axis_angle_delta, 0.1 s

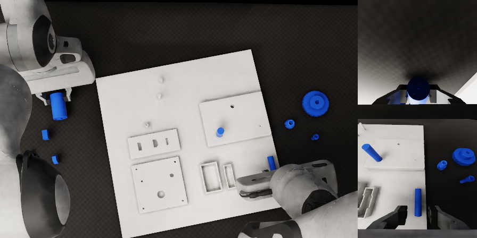R 391 -183 42, 34 7 -94, 21 -98 0, 34. L 567 320 22, -56 -10 -82, 19 -98 0, 32. Camera 276 35 1121, 21 0 -98, 0 -100 0

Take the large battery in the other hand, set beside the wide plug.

right position: 0.1 0.0 -0.2; rotation: 0.85 -0.06 0.52 0.1; gripper: 3.6
left position: 0.0 0.1 -0.2; rotation: -0.55 0.78 0.31 0.3; gripper: 2.2
